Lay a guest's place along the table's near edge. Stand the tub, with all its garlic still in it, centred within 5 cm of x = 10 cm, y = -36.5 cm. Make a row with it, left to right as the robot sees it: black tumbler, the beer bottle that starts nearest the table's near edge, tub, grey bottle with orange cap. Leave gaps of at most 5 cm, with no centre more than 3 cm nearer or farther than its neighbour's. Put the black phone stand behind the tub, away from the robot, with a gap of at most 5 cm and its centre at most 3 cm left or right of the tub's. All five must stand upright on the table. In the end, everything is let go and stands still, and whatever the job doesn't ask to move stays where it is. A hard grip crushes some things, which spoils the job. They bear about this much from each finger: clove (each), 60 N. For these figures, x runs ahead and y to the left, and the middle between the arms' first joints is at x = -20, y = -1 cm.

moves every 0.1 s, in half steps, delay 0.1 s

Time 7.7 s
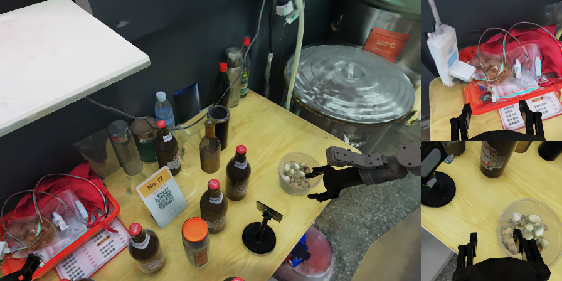C550 R570665352430569517507483598060e651605270 L398645294459558570586499551073e481623193

R482430416510482543507
R465442415511480546500e501458459
R447462423506482545500e506478490
R438478431503482539500
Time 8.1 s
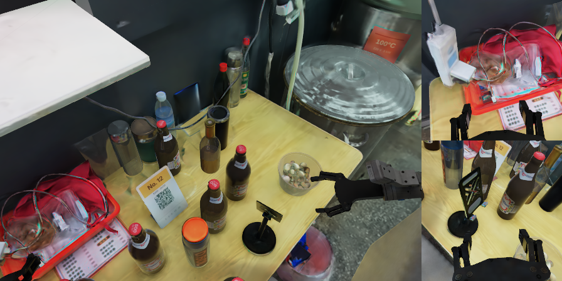C550 R563650336409540511500474597072e650598259 L398645294459558570586499551073e481623193

R439490458502488525500
R445500481500494513500e501520520
R468498494500498506500e509506521
R490500497
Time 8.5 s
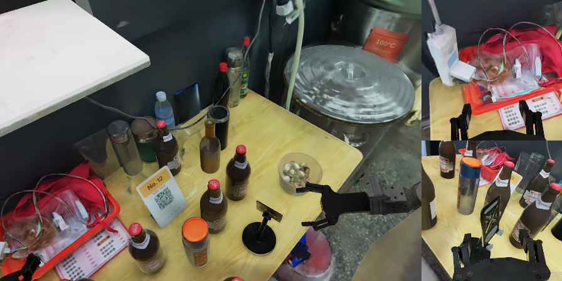C550 R552648328403526504497473596072e650600260 L398645294459558570586499551073e481623193

hold
hold
hold
R483504501
R465510504
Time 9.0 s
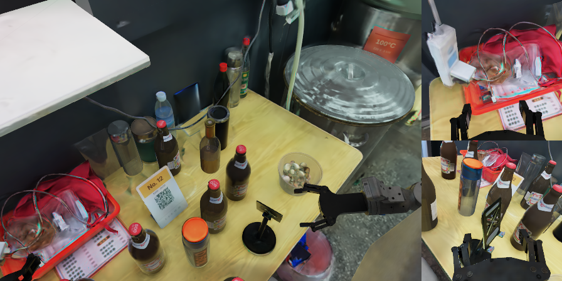C550 R551649328404526503496473596072e650601262 L398645294459558570586499551073e481623193

R449510507
R442512506e494532529
R446508504e500524531
R456508499
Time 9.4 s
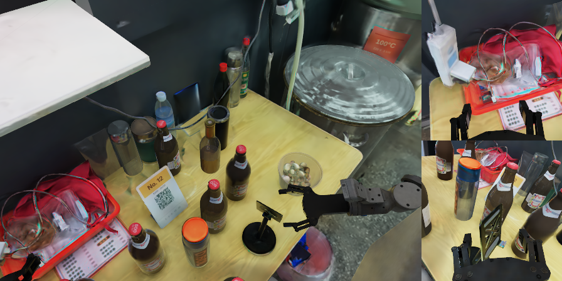C550 R542651329404526504497473596072e648606265 L398645294459558570586499551073e481623193

R467506501
R475504502
R487502502499500502460
R496498502499500502460e506498508
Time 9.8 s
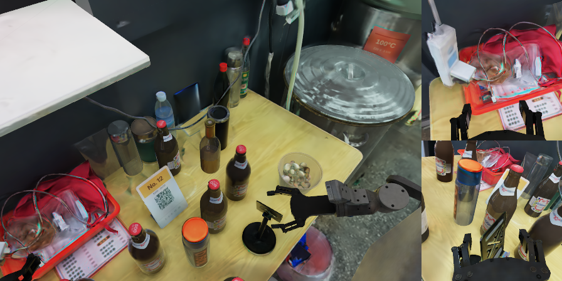C550 R536653329403526503496473596066e647609268 L398645294459558570586499551073e481623193

R500500500500500500460e508496507
R501500498500500500460
R501500498500500500471
R501500498500500500487
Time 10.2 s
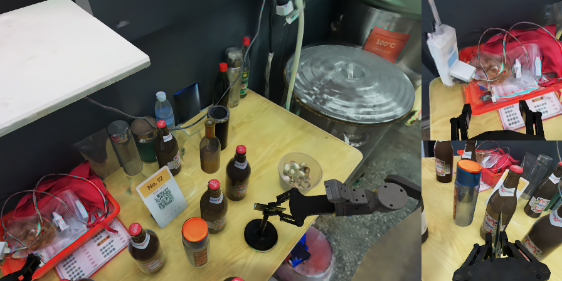C550 R535653329403525503496473596008e647610269 L398645294459558570586499551073e481623193

hold
hold
hold
R500488500
R500478500
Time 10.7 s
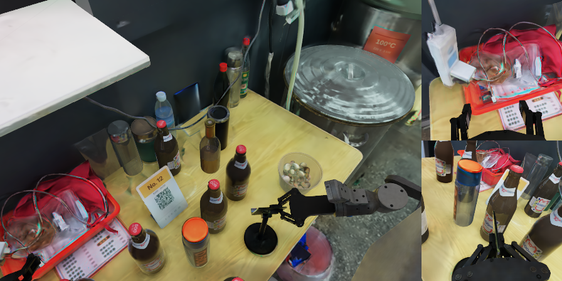C550 R535653329403526503496473596003e648609268 L398645294459558570586499551073e481623193

R497464500
R497460500
R500472500
R500488500e509494505
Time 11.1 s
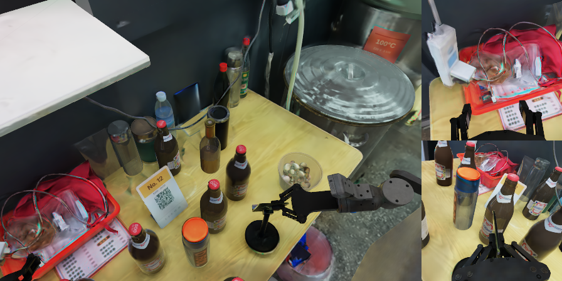C550 R535647329403526504496473596003e649608268 L398645294459558570586499551073e481623193

hold
R497496500
R496496499
R496496499
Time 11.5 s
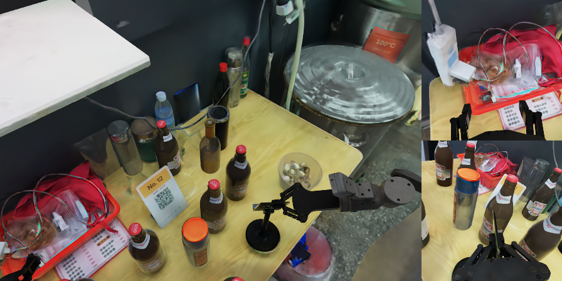C550 R536647329403526503496473596003e650607269 L398645294459558570586499551073e481623193

R497496500
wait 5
R508484515
R515470529
R527450558501502498497
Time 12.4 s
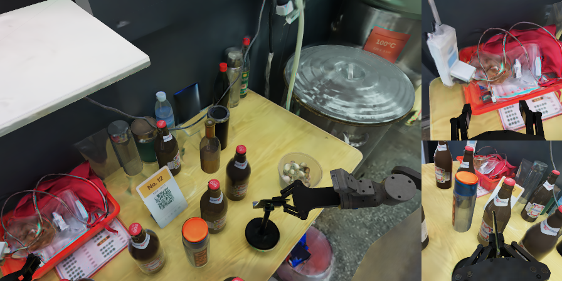C550 R537643332403525503496473596003e651607271 L398645294459558570586499551073e481623193

R537436577
R540432595504504498497
R540438603504506498497
R538454615503508500497
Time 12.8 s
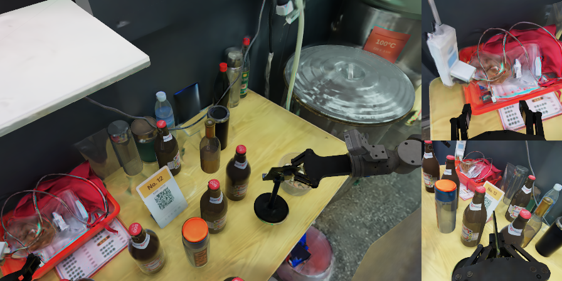C550 R543631346403525505498474597003e653607279 L398645294459558570586499551073e481623193

R538470625503508500497
R517484631501510498497
R497492635501512498497
R475504627501512498497
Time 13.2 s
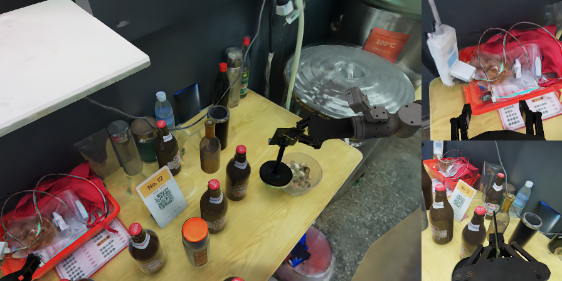C550 R548625371404525511504473596003e653611295 L398645294459558570586499551073e481623193

R464516622500514500497
R476536598500512500497e458528561
R495552580500512500497e462528536
R517572554500514500497
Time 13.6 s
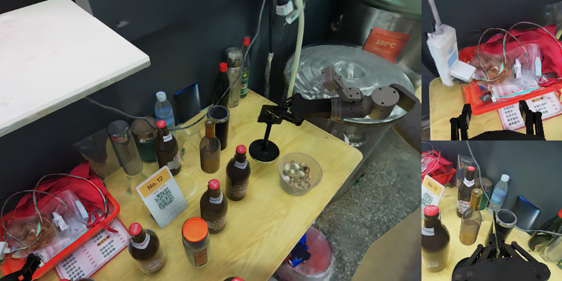C550 R543630393405525520513472595003e647615310 L398645294459558570586499551073e481623193

R532586536500514500497
R530584518497510500497
R522572511497508500497
R513552506
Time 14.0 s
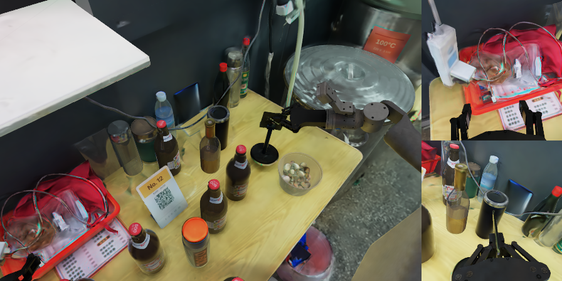C550 R547645400407525527520472594003e643619310 L398645294459558570586499551073e481623193

R509542505
R505528504
R504522501
R503512500500502500535
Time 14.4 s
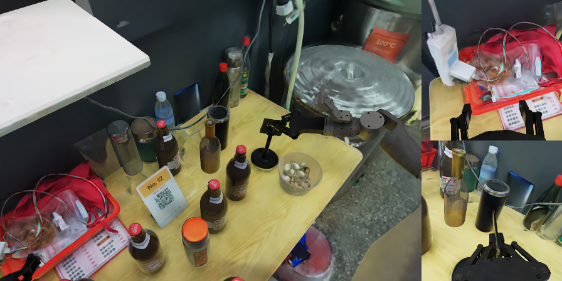C550 R548652400407525528521473594003e641620309 L398645294459558570586499551073e481623193

R502506501500502500535
R503504500498500499527
R503506500500500497508
R503506500
